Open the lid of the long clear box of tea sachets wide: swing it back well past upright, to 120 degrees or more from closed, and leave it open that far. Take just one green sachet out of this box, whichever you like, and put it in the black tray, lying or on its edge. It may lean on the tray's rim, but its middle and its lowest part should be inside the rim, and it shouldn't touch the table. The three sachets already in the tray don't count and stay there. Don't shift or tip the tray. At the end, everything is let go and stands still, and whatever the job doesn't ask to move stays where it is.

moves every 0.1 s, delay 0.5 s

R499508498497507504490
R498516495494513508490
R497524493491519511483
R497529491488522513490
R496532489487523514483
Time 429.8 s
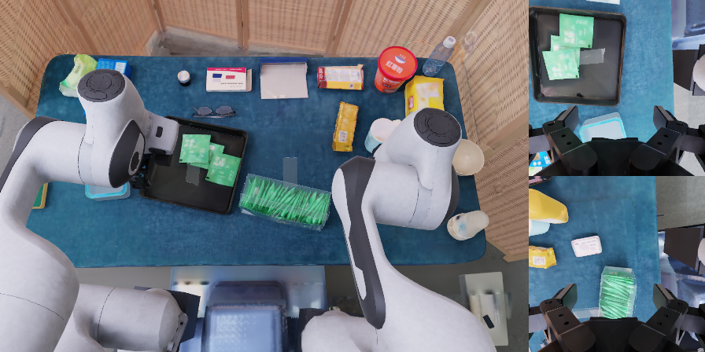C571 R562712315498600503487503401085e548630195 L437714328497600499488498401085e425629211

R495531489486523514491
R494531488486523514483
R494530488486524514490
R494529488486524514483
R494529488486524514491
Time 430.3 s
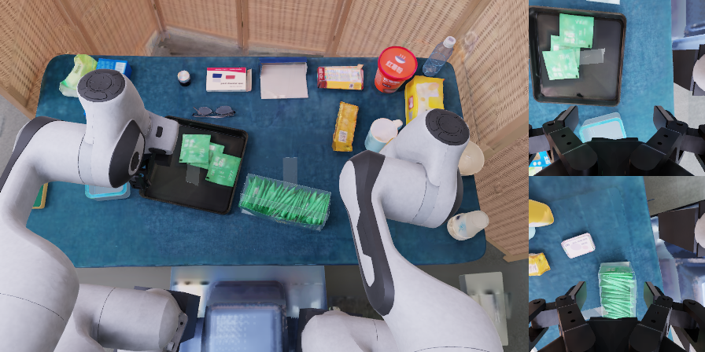C571 R561719313485599497465492407058e549628201 L437714328497600499488498401085e425629211

R494528489486523514483
R493528490487523514490
R493527491487523514483
R493527491487523514490
R493527492487524514483
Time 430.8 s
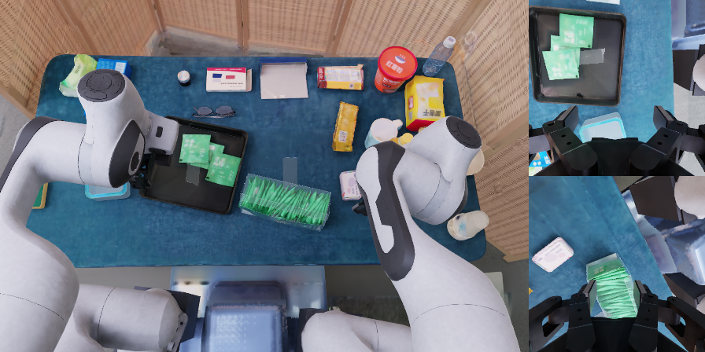C571 R560728311469595490445474420036e550625209 L437714328497600499488498401085e425629211

R493527493487524514490
R493528494487524514488
R493529495487523514495
R492531496488523514500
R492533497488523513500
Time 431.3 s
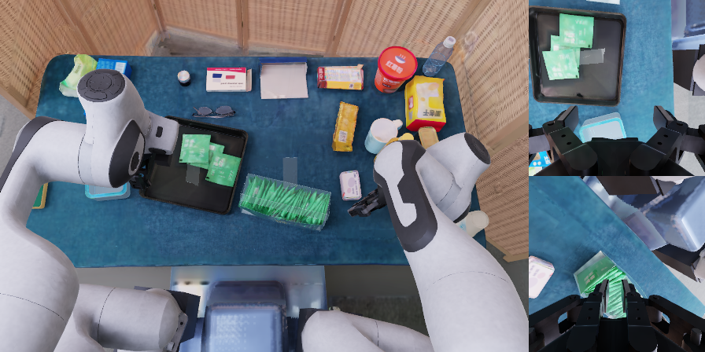C571 R558737308451586488432454443013e553623218 L437714328497600499488498401085e425629211

R494526498491517509500
R495524498491516508500
R495521499492515507499
R495520499492515507499
R496517498494512505499
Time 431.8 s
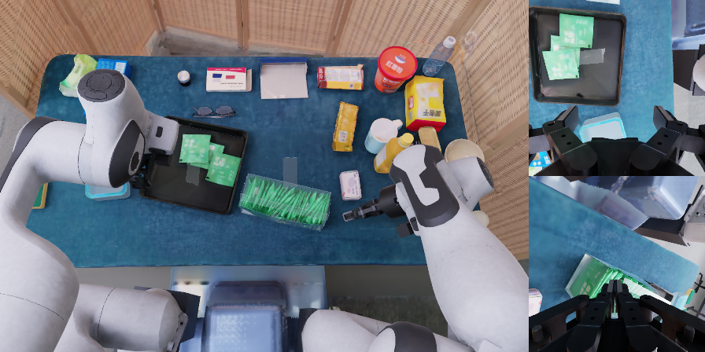C571 R555746306433574494430435471001e556622227 L437714328497600499488498401085e425629211

R496516498494510505499
R496514499495510504499
R496514500495510504499
R497514499495510505499
R497514498494510505499
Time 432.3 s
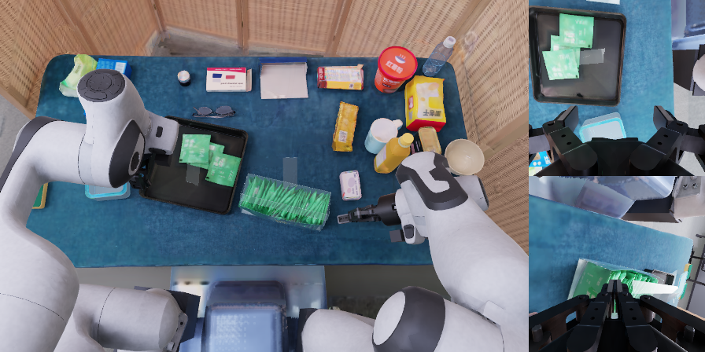C571 R553752306426567499433427488001e559622236 L437714328497600499488498401085e425629211

R497513498495509504499
R498510498496506503499
R498508498497504502499
R499506499498503501499
R499504499498503500499
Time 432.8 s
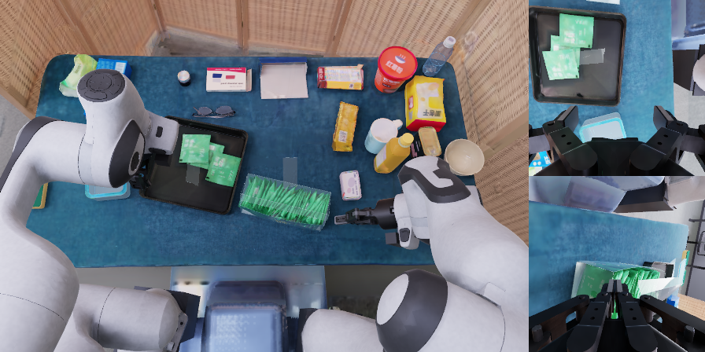C571 R552756306422563504437422499001e561622240 L437714328497600499488498401085e425629211

R500504499
R500504499
R499503499
R499503498
R499502499
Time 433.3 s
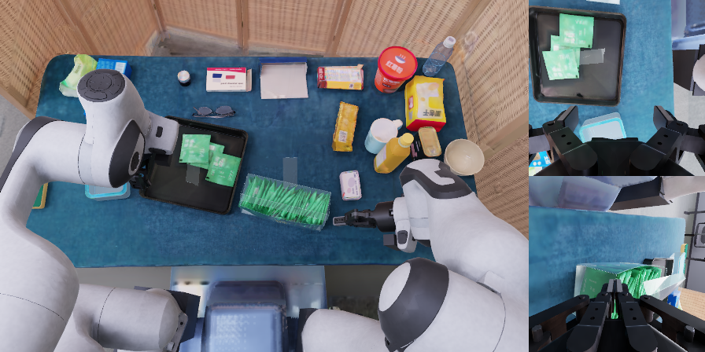C571 R552757306421562505438421503001e561623243 L437714328497600499488498401085e425629211

hold
hold
hold
hold
R493500503
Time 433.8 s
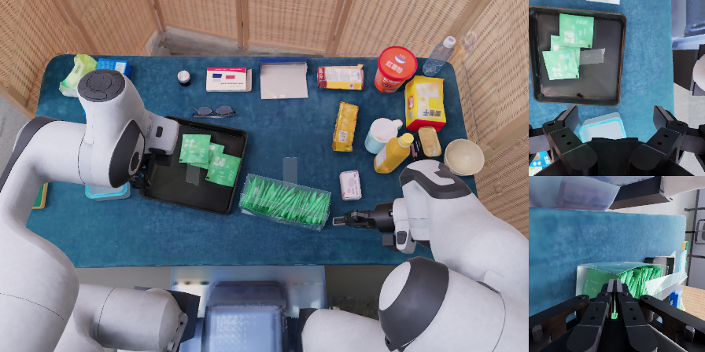C571 R551758306422562506438421505001e561623243 L437714328497600499488498401085e425629211

R486500506501501500499
R480501506
R476501504
R479500502
R483499502
R489497503
R493496505
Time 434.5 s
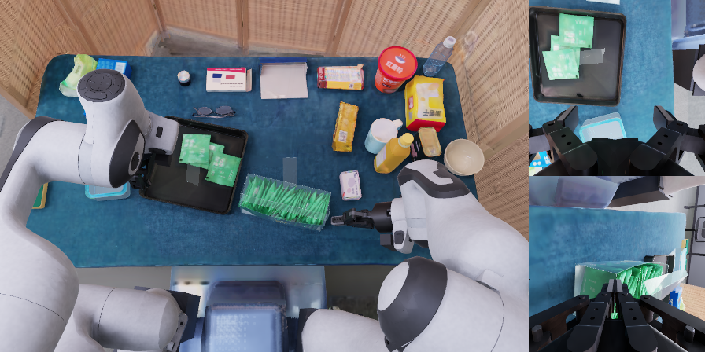C571 R548759307421561507439421506001e561623243 L437714328497600499488498401085e425629211

R496491507
R498487509
R499482513
R500477517
R501473522
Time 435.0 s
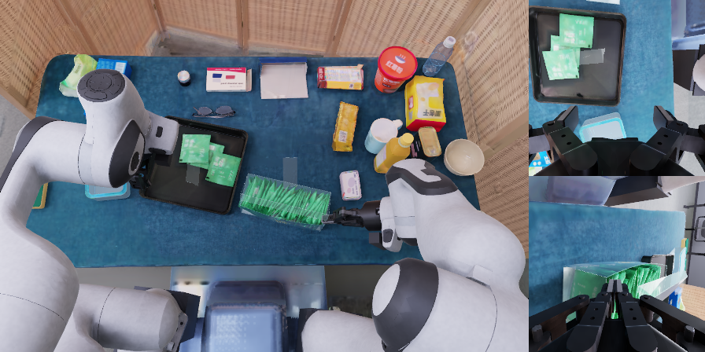C571 R544759308421561507439421506001e560623244 L437714328497600499488498401085e425629211

R502471526
R503471530499496501499
R504473532499496501499
R506478536498495501499
R507484535498495501499
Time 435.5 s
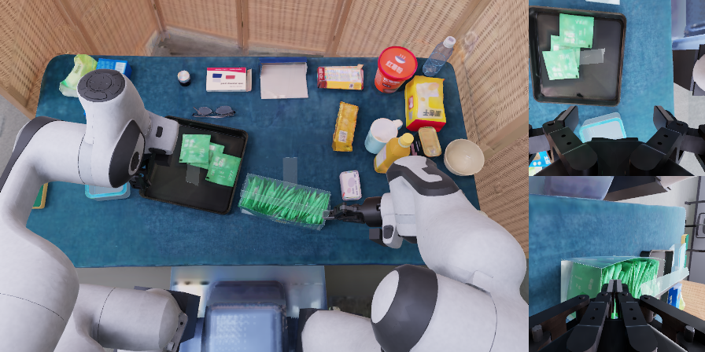C571 R545755313422562510438422507001e559622242 L437714328497600499488498401085e425629211

R505491527497495501499
R505498523497495502499
R504501520497495502499
R504502519498495502499
R503501518498495502499
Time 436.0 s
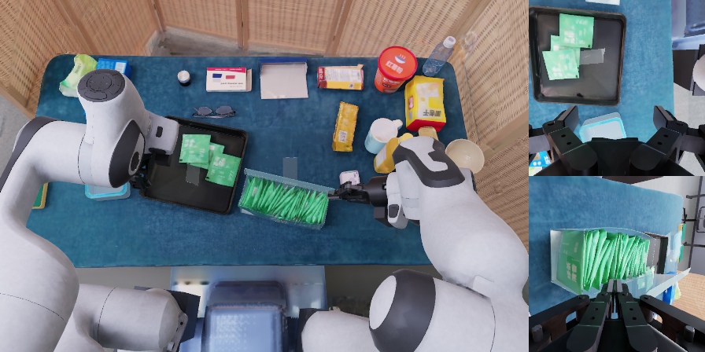C571 R548747326423563512438422506001e559623243 L437714328497600499488498401085e425629211

R501501516498496502499
R500501514499496502499
R500500513499496502499
R499500513499496502499
R499499513499497502499
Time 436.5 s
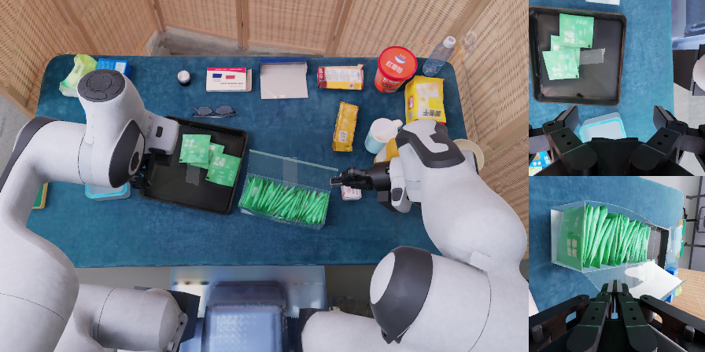C571 R550748333423563510438422507001e560624250 L437714328497600499488498401085e425629211

R499499512500497502499
R498497509500497502499
R498496507500497503499
R497495506500497503499
R497495505500497503499
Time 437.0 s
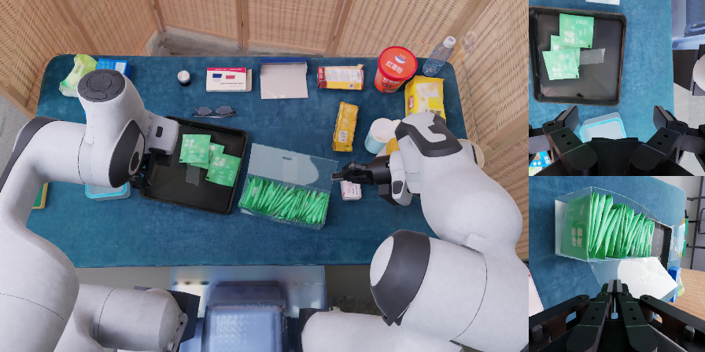C571 R551750336423563508437423507001e561625255 L437714328497600499488498401085e425629211

R497495504500498503499
R497494504500498502499
R498495504
R499497503
hold
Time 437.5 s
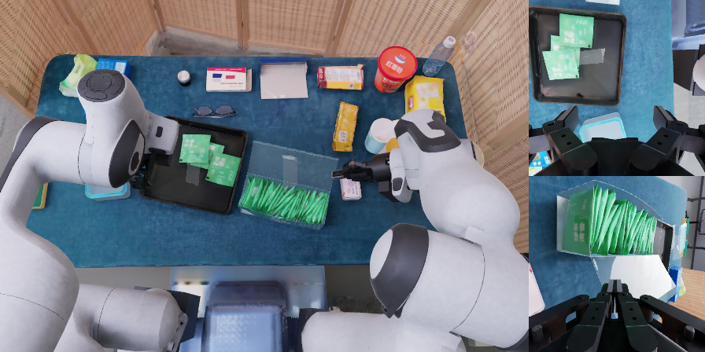C571 R551751337423563508437422507001e561626257 L437714328497600499488498401085e425629211

hold
R501501498
R501500498
hold
hold
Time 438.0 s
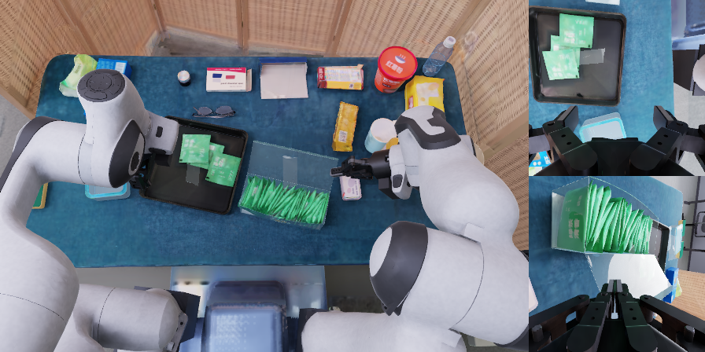C571 R550749338422562507438421505001e561626257 L437714328497600499488498401085e425629211

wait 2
R497499493498502493499
R493498487497505487499
R491497481496507480499
R488495475496509476499
R486494473496509475499
R487496473496510474499
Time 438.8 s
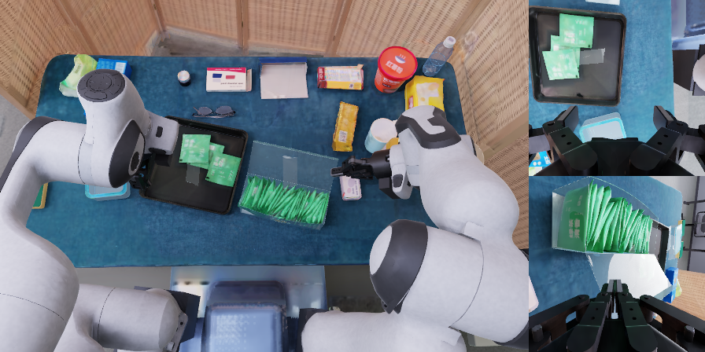C571 R550750338422562506438421506001e561625256 L437714328497600499488498401085e425629211

R488500475497510474499
R489503477497510474499
R490507481497510475499
R493508484498509477499
R496508488499508480499
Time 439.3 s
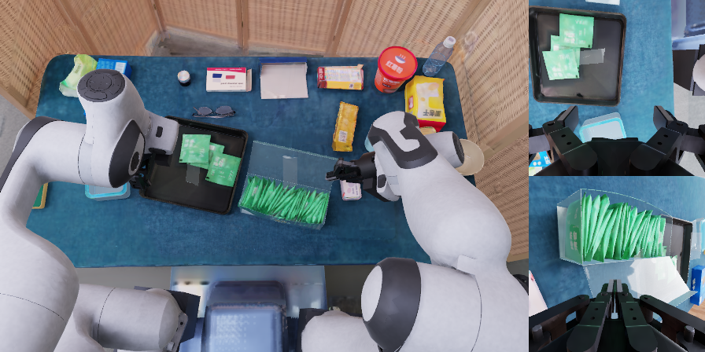C571 R545749333442581507421441519001e556622243 L437714328497600499488498401085e425629211

R501506491501506486499
R502505493501505488499
R503506494501505488499
R502506495501505487499
R501507495501505487499
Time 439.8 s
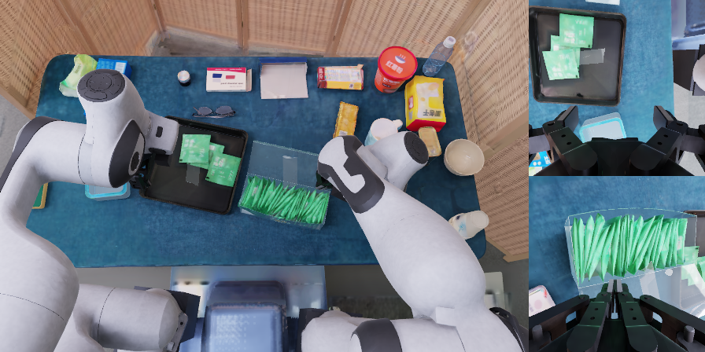C571 R539751328463593506412463529001e551621233 L437714328497600499488498401085e425629211

R502506495501504487499
R505504496502503490499
R508503498502502492499
R511502499503502494499
R511501499503502495499
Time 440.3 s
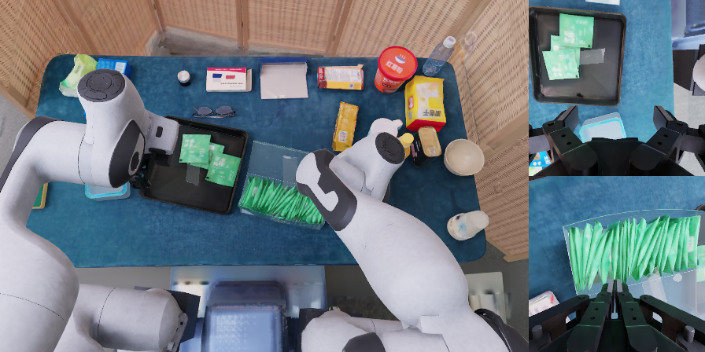C571 R536753327475597505410475534001e549621231 L437714328497600499488498401085e425629211

R511501499503501496499
R510501499503501496499
R508501498503501496499
R505500498502501497499
R502499498
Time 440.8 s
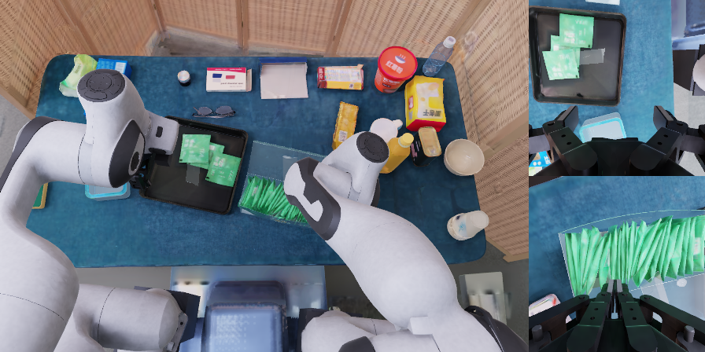C571 R535754326479598504409479536001e548622231 L437714328497600499488498401085e425629211

hold
hold
hold
hold
hold
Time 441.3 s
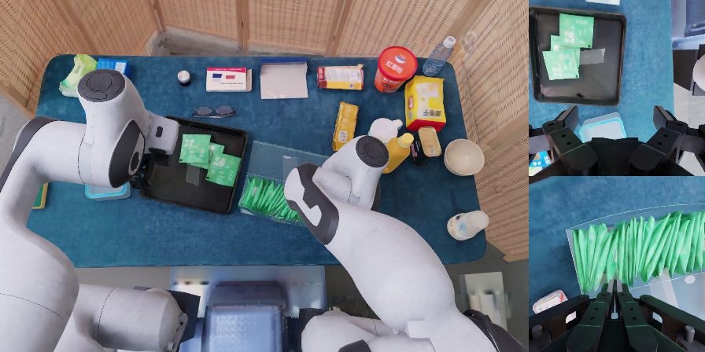C571 R538754326483598507409482537001e547622229 L437714328497600499488498401085e425629211

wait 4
R499506501497499494499
R499510502494498488499
R497513503493499484499
R495513505492500483499
R494512506494500489499
R495511506495501495499
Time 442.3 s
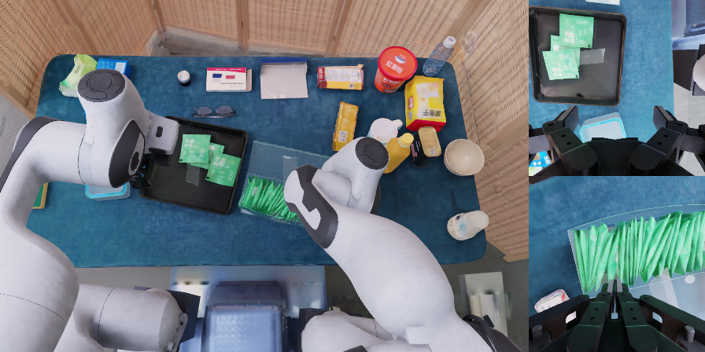C571 R539754325487599506408485536001e546622230 L437714328497600499488498401085e425629211

R498509505496501499499
R500507505497501501499e495501515
R500505505e494501511
R498503506
R496501506
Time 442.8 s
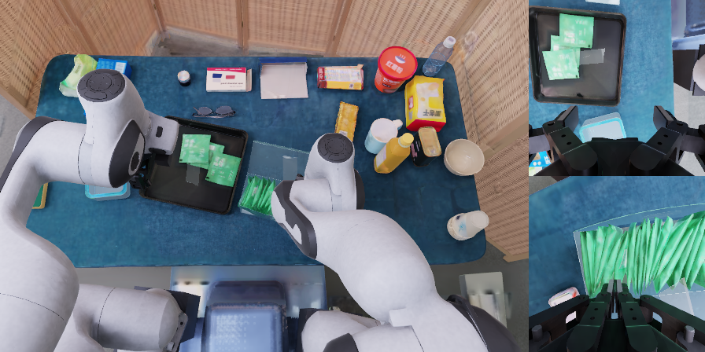C571 R537758325504600501406503535001e544622234 L437714328497600499488498401085e425629211

R494500505499500503499
R491500505499500503499
R489500506499500503499
R488500506499500503514
R488500505499500503500e493501505
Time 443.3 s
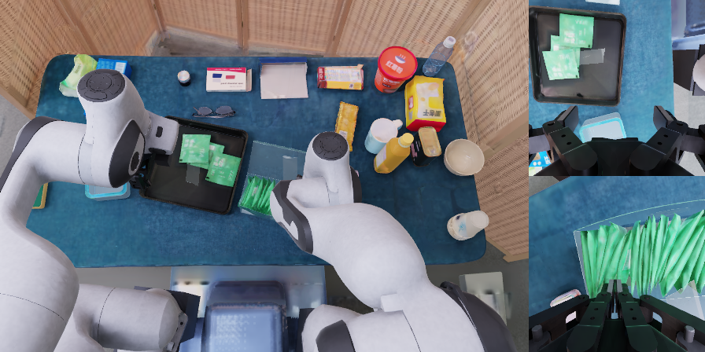C571 R539760325506600499407506536001e542622237 L437714328497600499488498401085e425629211

R489500504499500503514e491502504
R491500504499500502505
R495499503499499502522
R497499502499499502520
R497499502499499502517
